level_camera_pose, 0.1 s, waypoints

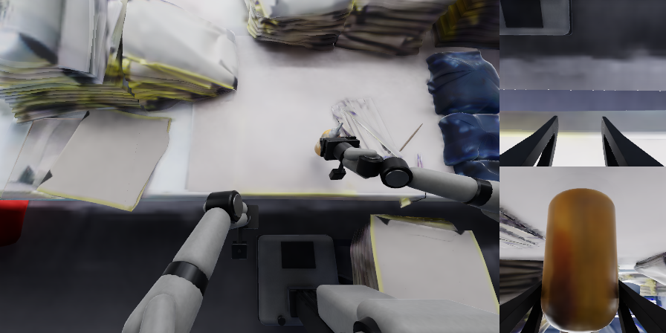R 289 629 331, -5 66 75, -100 0 -6, 63. L -24 664 60, 0 100 -2, -100 0 1, 40. Camera 754, 0 94 35, 100 0 0
R572657333495566575400500494063 L494666265500600498400500501040

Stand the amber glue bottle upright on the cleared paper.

R557659336493565576400499492050 L494666265500600498400500500040
